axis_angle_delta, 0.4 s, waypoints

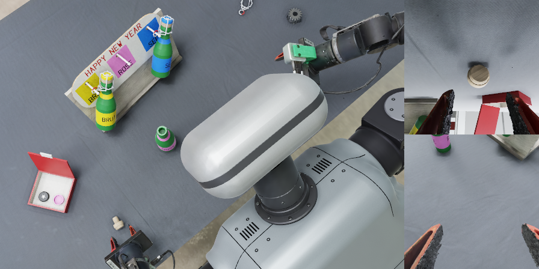R 243 -270 197, 41 58 -70, 81 -59 -1, 68. L 211 289 52, 64 -2 -77, 3 100 0, 45. Camera 90 121 1064, 18 -15 -97, -64 -76 0

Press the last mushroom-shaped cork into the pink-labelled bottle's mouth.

right position: 0.0 0.0 0.0; rotation: 0.84 0.43 -0.34 0.1; gripper: 6.8
left position: 2.7 0.0 -3.6; rotation: -0.05 0.20 -0.98 1.4; gripper: 4.4
